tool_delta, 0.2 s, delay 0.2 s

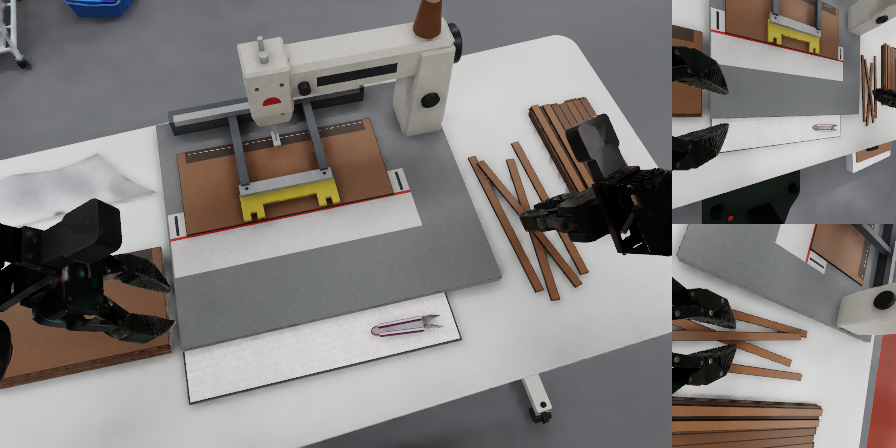R 313 802 446, -26 84 47, 87 0 49, 23. L -215 697 252, 52 84 12, 23 0 -97, 40. Camera 834, 0 88 47, 100 0 0

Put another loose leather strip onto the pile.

R488498512500499500499 L500500500500500500500
